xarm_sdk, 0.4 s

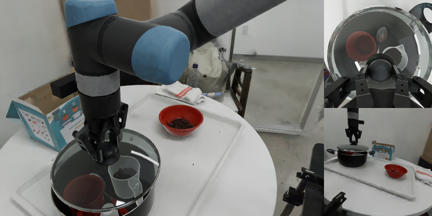R 603 156 192, 6 1 -100, 5 -100 0, 42. Camera 288 400 544, 47 -69 -55, -83 -56 0
arm.set_servo_cartesian([602.8, 155.5, 191.6, -179.7, -3.5, 2.8])
arm.set_gripper_position(418)

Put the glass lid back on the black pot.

arm.set_servo_cartesian([608.6, 167.4, 190.1, -179.8, -3.1, 2.8])
arm.set_gripper_position(16)
